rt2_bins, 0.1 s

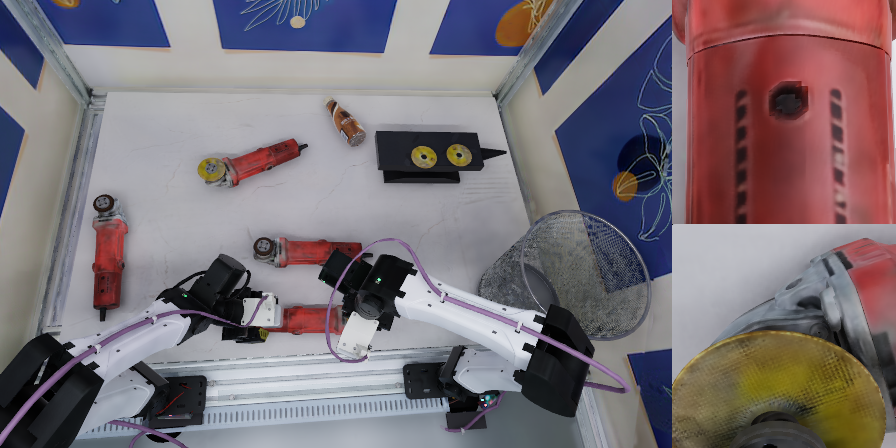R 134 -115 95, 0 -1 -100, 40 92 -1, 26. L 141 89 26, -3 -60 -80, -100 5 0, 49. Camera -18 23 925, 39 -10 -91, -6 -99 9

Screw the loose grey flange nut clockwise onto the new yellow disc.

0 128 128 126 129 127 121 255 128 128 128 128 128 128 239
